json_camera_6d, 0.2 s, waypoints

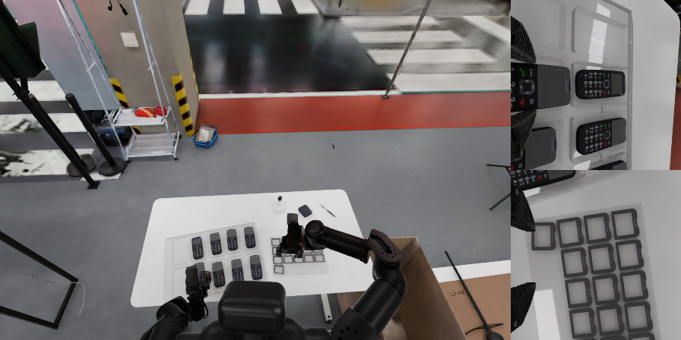R 157 419 1187, 1 63 78, 100 7 -7, 59. L -267 498 1188, -17 -8 98, 97 -18 15, 54. Camera 1279, 1 -65 -76
{"right": {"position": [0.157, 0.419, 1.187], "rotation": [0.095, -0.773, 0.628, 0.995, 0.067, -0.068], "gripper": 0.059}, "left": {"position": [-0.267, 0.498, 1.188], "rotation": [-0.163, -0.981, -0.107, 0.972, -0.178, 0.154], "gripper": 0.054}}

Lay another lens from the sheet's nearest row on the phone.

{"right": {"position": [0.157, 0.419, 1.187], "rotation": [0.093, -0.773, 0.628, 0.996, 0.066, -0.066], "gripper": 0.061}, "left": {"position": [-0.273, 0.513, 1.202], "rotation": [-0.172, -0.980, -0.099, 0.970, -0.186, 0.159], "gripper": 0.030}}
